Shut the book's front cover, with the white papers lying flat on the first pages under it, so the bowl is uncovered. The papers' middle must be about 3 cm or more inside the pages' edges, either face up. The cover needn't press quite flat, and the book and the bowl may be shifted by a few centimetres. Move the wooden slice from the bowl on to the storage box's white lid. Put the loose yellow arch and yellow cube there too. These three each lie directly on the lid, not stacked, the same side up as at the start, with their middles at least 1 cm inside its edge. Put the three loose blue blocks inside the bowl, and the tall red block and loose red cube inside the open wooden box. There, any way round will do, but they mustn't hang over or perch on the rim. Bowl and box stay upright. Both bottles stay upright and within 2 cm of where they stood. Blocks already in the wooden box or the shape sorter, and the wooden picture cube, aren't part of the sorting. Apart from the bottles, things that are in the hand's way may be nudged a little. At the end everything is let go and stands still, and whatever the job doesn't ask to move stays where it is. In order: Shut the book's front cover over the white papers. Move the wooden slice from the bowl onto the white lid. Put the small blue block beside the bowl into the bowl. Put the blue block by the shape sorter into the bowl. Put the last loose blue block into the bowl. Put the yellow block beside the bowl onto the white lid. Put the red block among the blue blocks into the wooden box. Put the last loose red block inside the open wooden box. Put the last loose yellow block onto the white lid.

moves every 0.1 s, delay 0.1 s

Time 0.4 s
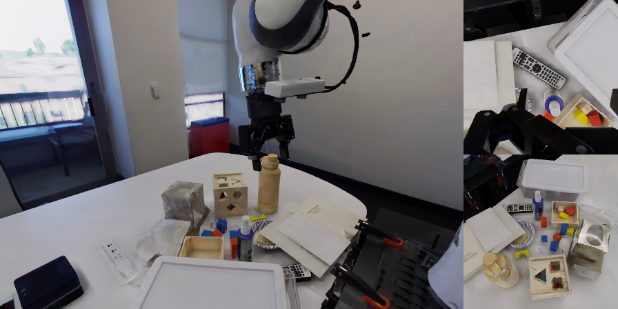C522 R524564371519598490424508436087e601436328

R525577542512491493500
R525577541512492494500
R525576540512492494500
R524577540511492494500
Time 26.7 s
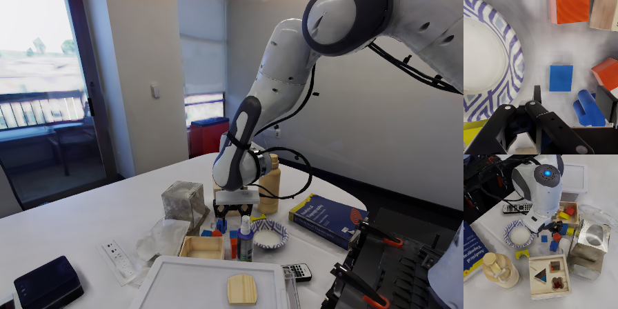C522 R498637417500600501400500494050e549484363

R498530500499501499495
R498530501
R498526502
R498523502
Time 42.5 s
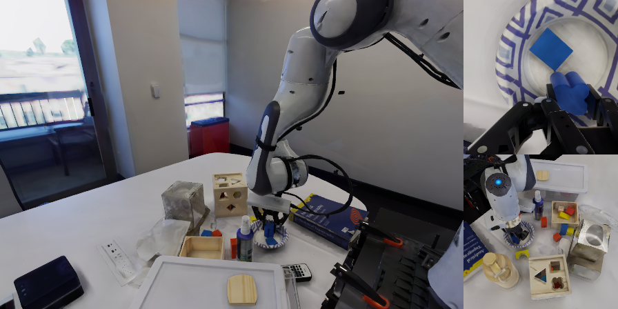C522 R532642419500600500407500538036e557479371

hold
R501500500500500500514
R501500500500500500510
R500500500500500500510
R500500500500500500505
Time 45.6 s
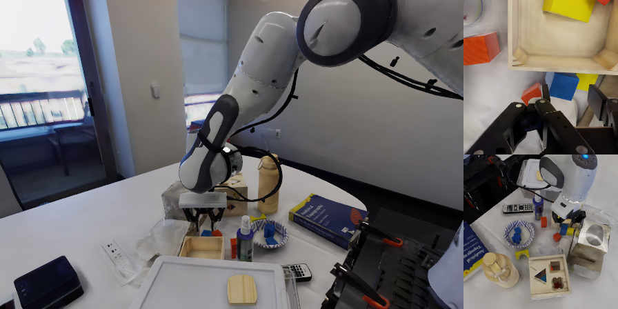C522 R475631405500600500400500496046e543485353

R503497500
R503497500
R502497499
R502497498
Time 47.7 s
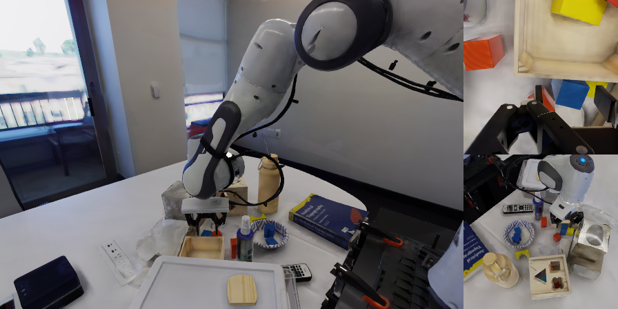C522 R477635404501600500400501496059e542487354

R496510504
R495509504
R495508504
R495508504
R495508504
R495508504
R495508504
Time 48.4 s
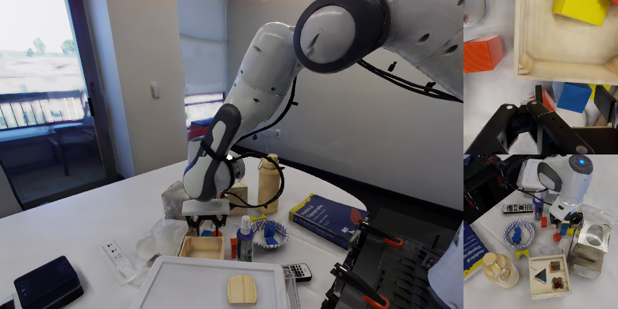C522 R477636405501600500400501495059e542489355

R496507503
R497505502
R498502501
hold
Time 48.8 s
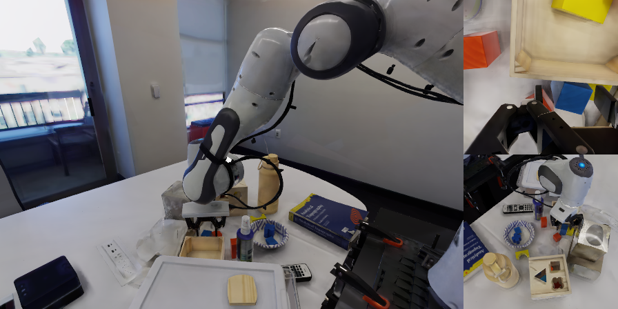C522 R476638405501600501400501494059e541491355

hold
R500498499
R501499498
R501499498
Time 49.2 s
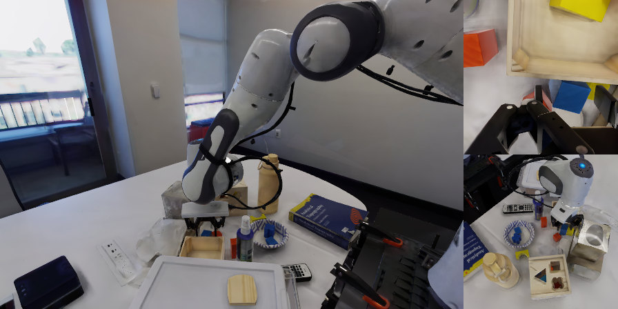C522 R476638406500600501400501494059e541491355

R501499498
R501499498
R501499499
R501499499
R501499499
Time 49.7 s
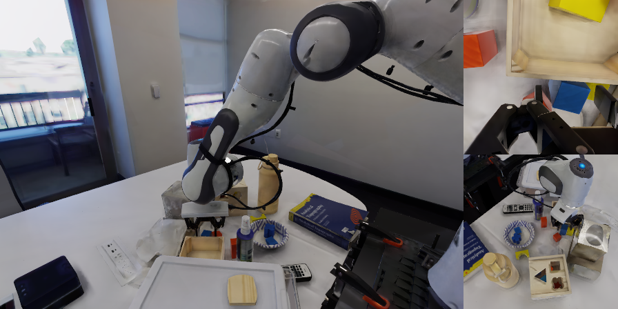C522 R476638406500600501400500494059e541491355

R501499499
R501499499500500500460
R501499499500500500460
R501499499500500500460
R501499499500500500460
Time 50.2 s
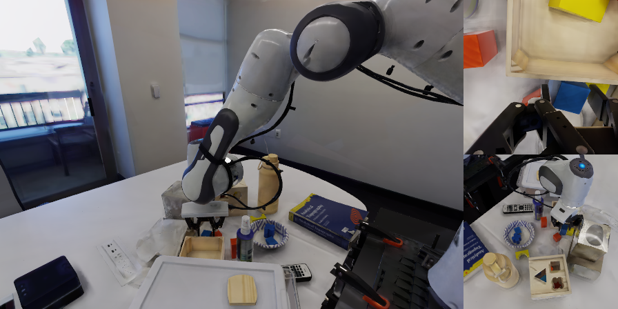C522 R476638405500600501400500494037e541491355

R501499499500500500462
R501499499500500500464
R504491500500500500464
R507483500500500500464
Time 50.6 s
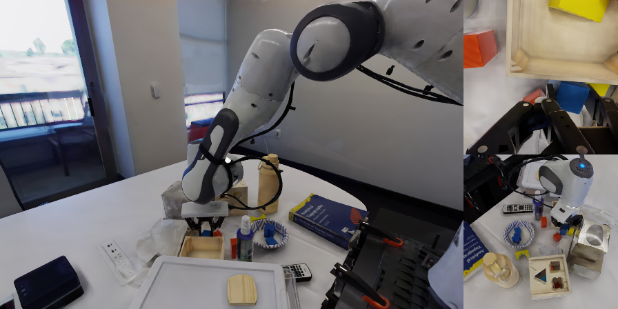C522 R476638405500600500400500494036e542489355

R509461499
R510441498
R523427500500495500490
R537421500500491498490
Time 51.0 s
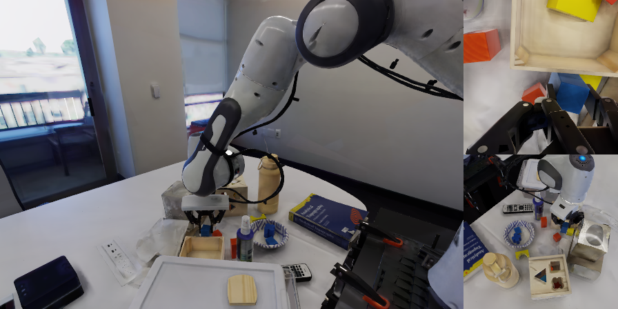C522 R476627406498600501400498493035e545482354

R559441506500482497490
R575463512500475497490
R590483514500470497490
R595494515500468498490
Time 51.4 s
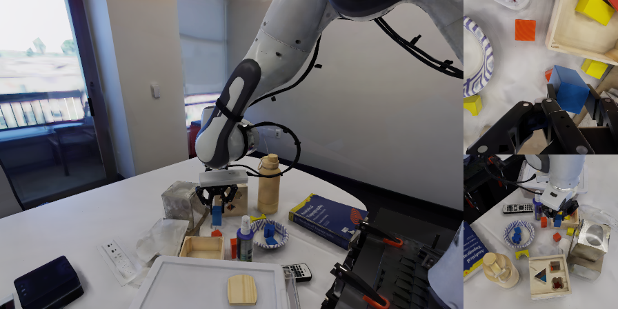C522 R496614410500600499405500468035e556467356

R589505515501468499490
R581511515501468500490
R553525512502476501490
R530538511502483501490
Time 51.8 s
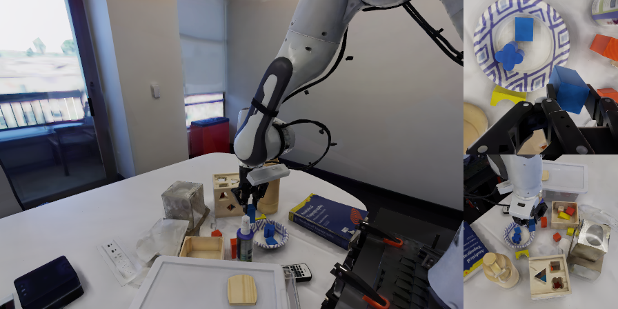C522 R518618414501600499416500445035e564464362

R510543505502490501490
R500546502501494501490
R496541501501497501490
R495535505
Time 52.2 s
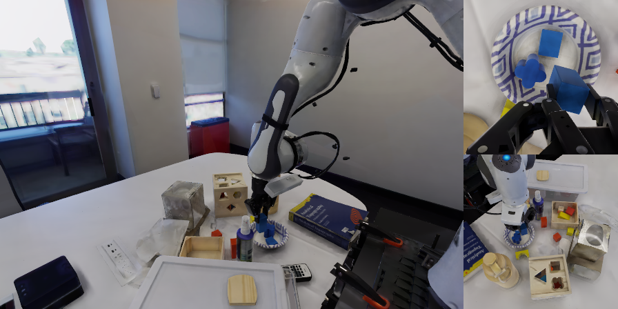C522 R523629412501600498421500439035e564468368

R494526508
R494521510
R495514508
R497509506
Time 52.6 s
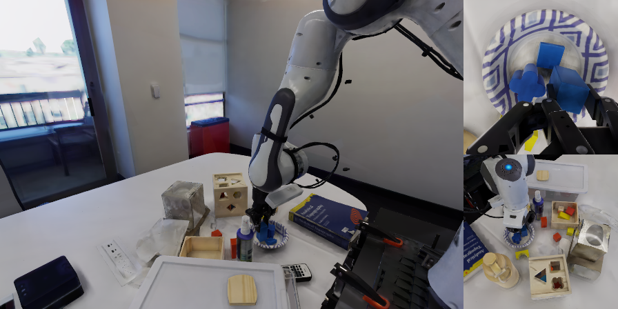C522 R524635411501600499421500439035e562473370

R497506506
R497505507
R497504507
R497504507
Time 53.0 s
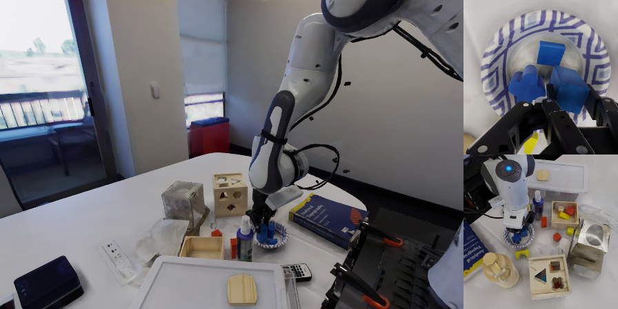C522 R524635411500600499421500439035e562473370

R497504507
R497504507
R497504506
R497504505
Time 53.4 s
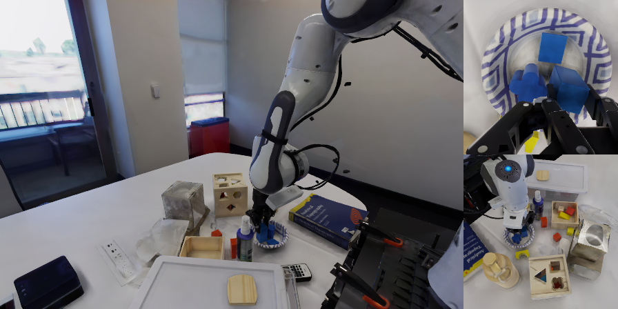C522 R524636412500600499421500438035e562474371

R497503504
R497502502
R498501501
hold
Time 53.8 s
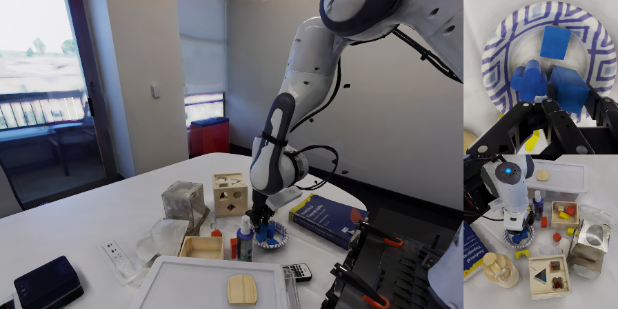C522 R523637413499600500422499438035e562475372

hold
hold
hold
hold
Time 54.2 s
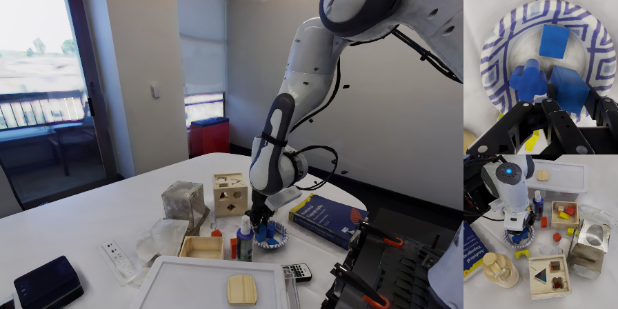C522 R523637413499600500421499438035e562475372

R500499499500500499514
R500499499500500499510
R500499499500500499510
R501499499500500499505
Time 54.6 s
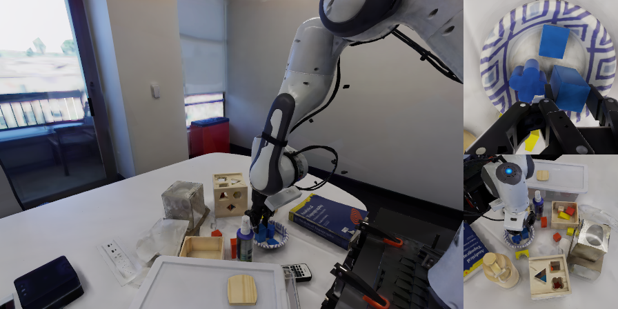C522 R523637413499600500421499439046e562475372

R504485497
R508471495501500500500
R509456510506507501500
R510445524511514503500
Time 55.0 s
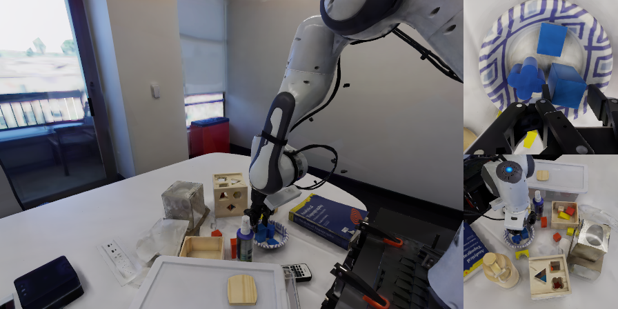C522 R522634414499600501420500440045e562473370

R506454544515521506500
R501469555517525508500
R499499556516524509500
R497523554515522508500
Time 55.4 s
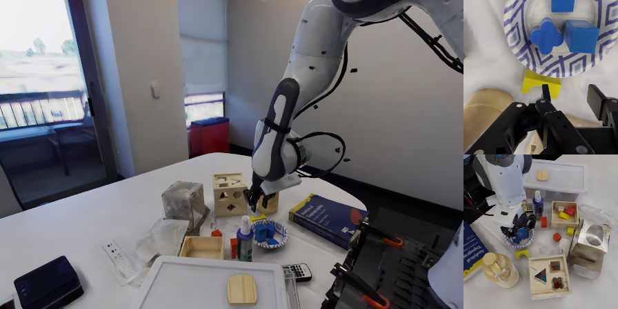C522 R522622429494598518409502459045e562470367

R498541540511516506500
R499551529508511504500
R501546516505506502500
R502536509503503501500
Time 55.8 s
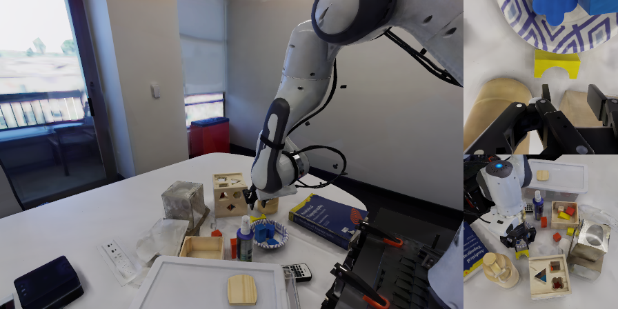C522 R523634438492596527404501471045e556480370

R502520504502502501500
R503509501
R502502500
hold
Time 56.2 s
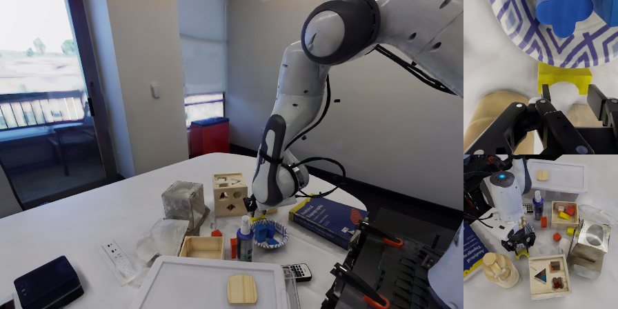C522 R523638438492596528404501471045e554485371

R502500500
R503500500
R503500500
R503500500
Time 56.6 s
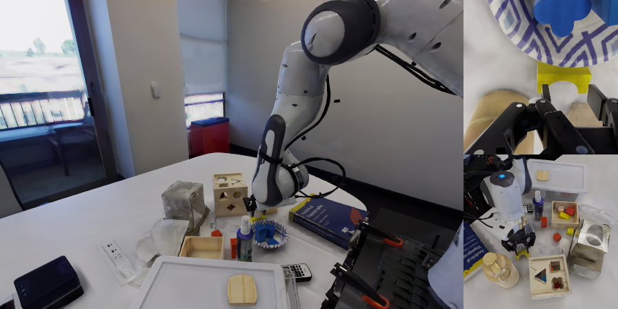C522 R523638438492595529404500473045e554485371

R503501499
R503501499
R503500500
hold
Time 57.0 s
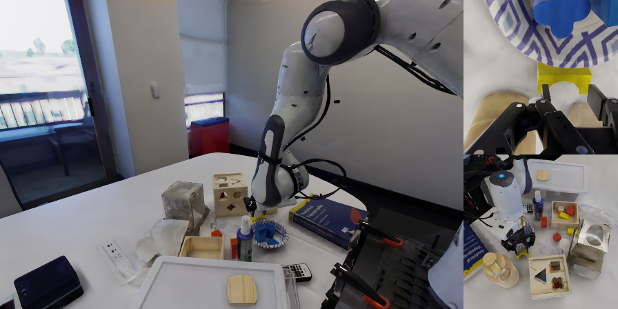C522 R523638438492595529404500473045e554485371

hold
hold
hold
hold
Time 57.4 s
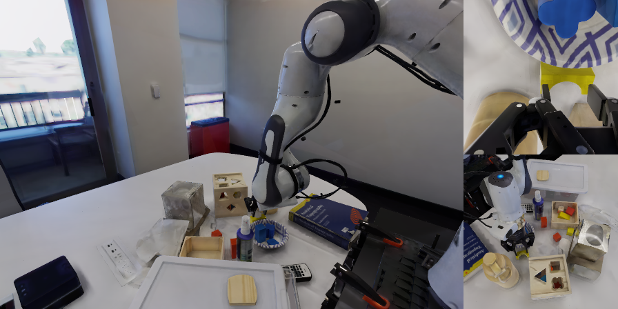C522 R524638438492595529404500472045e555485372

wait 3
R500499500500500500537
R500499500500500500537
R497506503500500500534
R495514506500500500525
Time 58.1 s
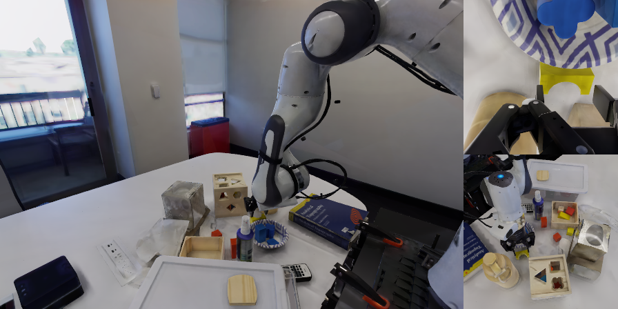C522 R524638438492595529404500472066e554486372

R495520505500500500516
R496525505500500500507
R497525504
R498523504
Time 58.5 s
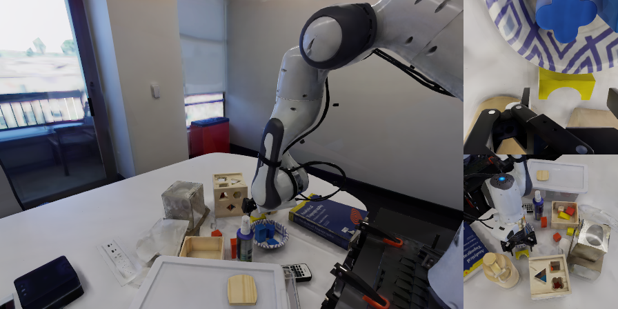C522 R524642438492596528404500472082e554488373

R499517503
R499512501
R499508502
R498506502
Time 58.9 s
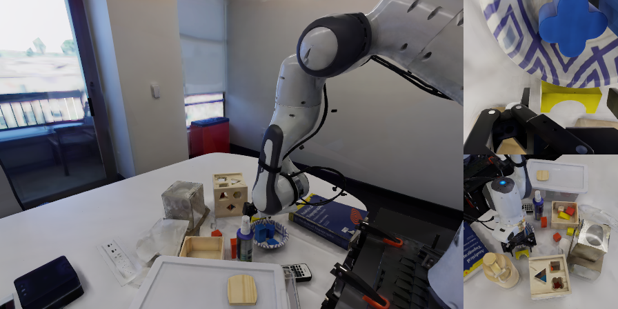C522 R524645437492596529404501472082e553491373

R498505503
R498505503
R498505503
R498505503
R498505503
R498505502
R498504502
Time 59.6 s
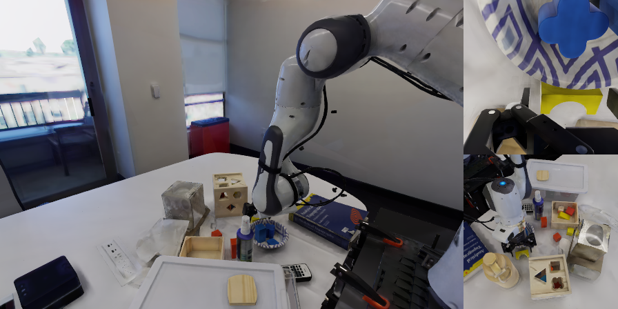C522 R524645438492595529404500472082e553492374

R499502501
hold
hold
hold
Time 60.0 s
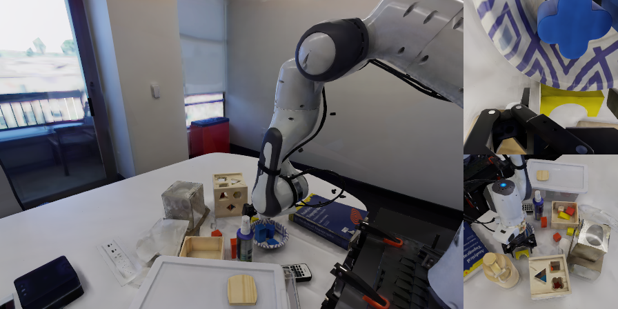C522 R524646438492595529404500472082e553493374

hold
R500499499500501500460
R500499499500501500460
R500499499500500500460
R500499499500500500460
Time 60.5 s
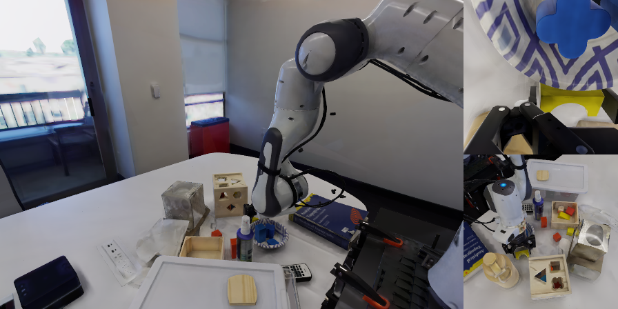C522 R524646438492595529404500473061e553493374

R500499499500500500460
R500499499500500500460
R503485495500500500460
R506471492
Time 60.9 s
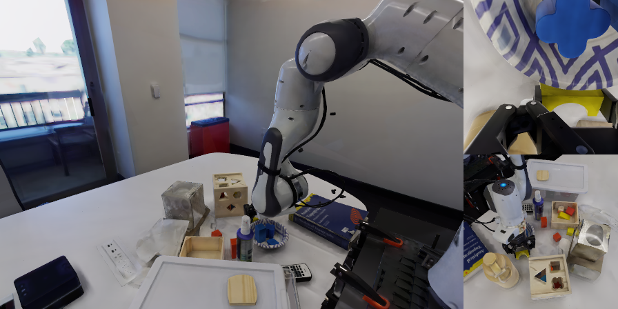C522 R523646438491595529404500473061e553491374

R507445490
R508423489
R508405488
R509397485498499498490
